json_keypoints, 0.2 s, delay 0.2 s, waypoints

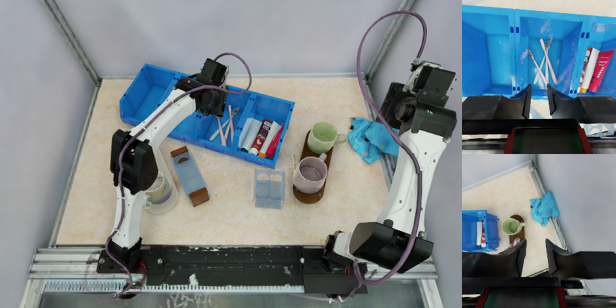R 309 -433 316, 68 -27 -68, -38 -93 -1, 45. L 470 49 143, 56 -16 -81, -26 -96 1, 34. Camera -159 -26 964, 49 2 -87, 0 -100 -3
{"right": {"points": [226.8, -400.2, 397.2, 321.0, -402.9, 316.1, 296.4, -462.9, 315.5]}, "left": {"points": [402.7, 67.9, 241.1, 462.4, 22.6, 143.6, 476.6, 74.7, 143.1]}}

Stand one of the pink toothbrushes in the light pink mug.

{"right": {"points": [227.3, -400.0, 397.8, 321.1, -402.8, 316.3, 296.2, -462.7, 315.5]}, "left": {"points": [409.5, 60.5, 238.2, 464.8, 12.6, 139.1, 482.6, 64.7, 139.2]}}
